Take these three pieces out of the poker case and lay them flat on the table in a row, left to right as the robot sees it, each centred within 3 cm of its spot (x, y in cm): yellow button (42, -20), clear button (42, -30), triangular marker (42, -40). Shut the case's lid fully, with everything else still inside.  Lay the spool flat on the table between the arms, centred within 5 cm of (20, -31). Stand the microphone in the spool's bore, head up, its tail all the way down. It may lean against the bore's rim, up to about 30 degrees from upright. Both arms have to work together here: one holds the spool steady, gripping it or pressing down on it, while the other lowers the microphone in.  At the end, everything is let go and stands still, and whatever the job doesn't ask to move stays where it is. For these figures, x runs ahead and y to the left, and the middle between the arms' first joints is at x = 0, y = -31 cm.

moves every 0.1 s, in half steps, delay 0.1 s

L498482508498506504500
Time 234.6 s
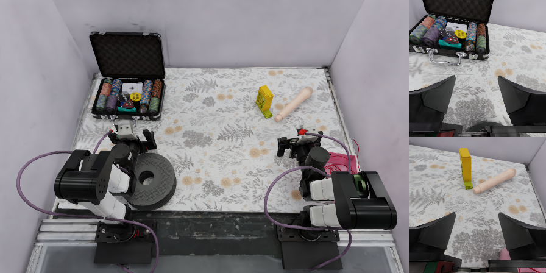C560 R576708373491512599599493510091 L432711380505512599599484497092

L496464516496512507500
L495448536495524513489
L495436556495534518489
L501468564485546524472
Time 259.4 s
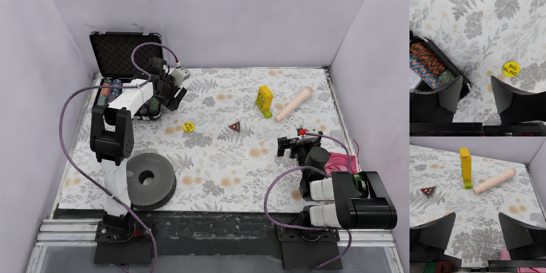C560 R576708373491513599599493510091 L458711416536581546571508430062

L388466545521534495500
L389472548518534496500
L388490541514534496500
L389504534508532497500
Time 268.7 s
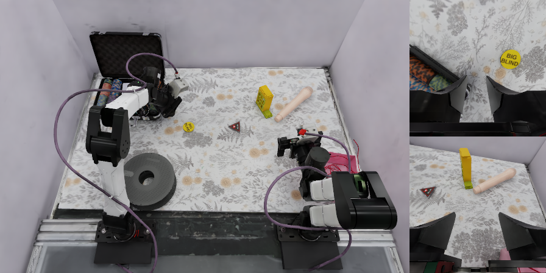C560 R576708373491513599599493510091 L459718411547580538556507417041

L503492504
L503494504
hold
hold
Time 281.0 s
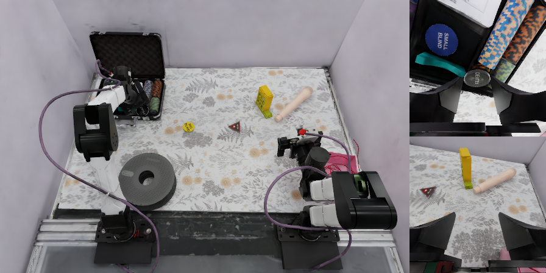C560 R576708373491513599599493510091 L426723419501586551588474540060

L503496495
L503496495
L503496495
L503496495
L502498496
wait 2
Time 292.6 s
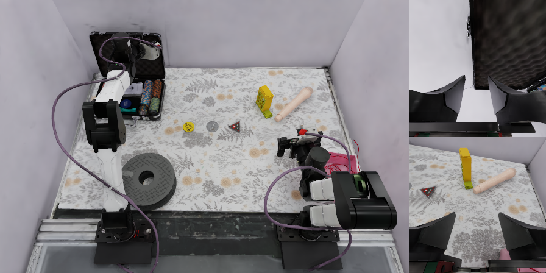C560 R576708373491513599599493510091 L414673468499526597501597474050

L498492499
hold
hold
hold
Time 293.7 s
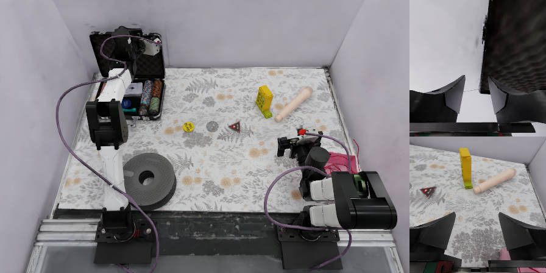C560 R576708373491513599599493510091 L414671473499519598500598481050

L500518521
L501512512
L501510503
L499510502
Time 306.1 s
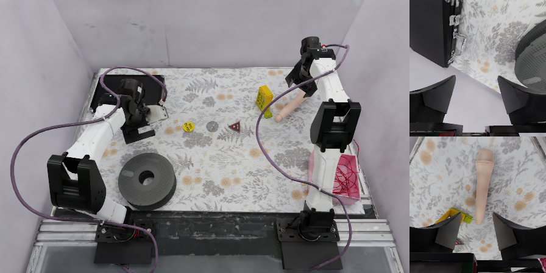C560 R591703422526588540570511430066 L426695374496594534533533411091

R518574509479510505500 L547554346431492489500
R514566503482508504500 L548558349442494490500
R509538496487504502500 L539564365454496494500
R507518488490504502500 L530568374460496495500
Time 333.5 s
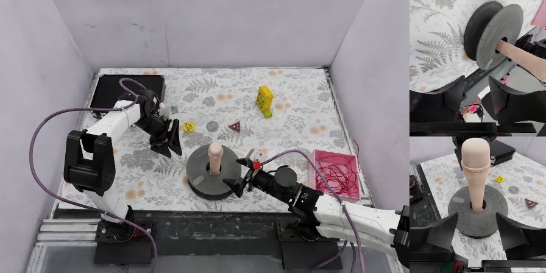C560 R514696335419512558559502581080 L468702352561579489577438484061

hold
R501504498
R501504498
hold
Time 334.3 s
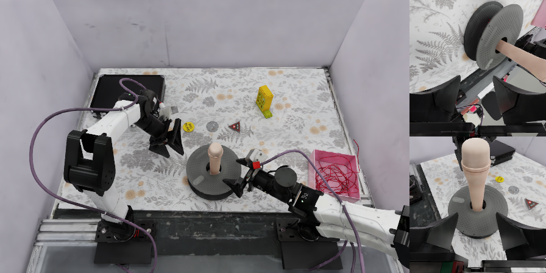C560 R514696335419512558559502581080 L468702352561579489577438484070

R501506498
R500506500
R501504498
R501504498
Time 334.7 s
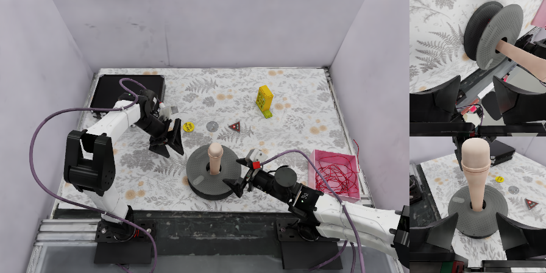C560 R514696335419512558559502581080 L468702352561579489577438484070

hold
R500506500
R500506500
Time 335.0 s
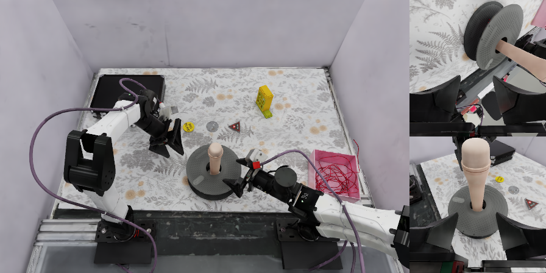C560 R514696335419512558559502581080 L468702352561579489577438484070

R500504500
hold
hold
hold
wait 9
done
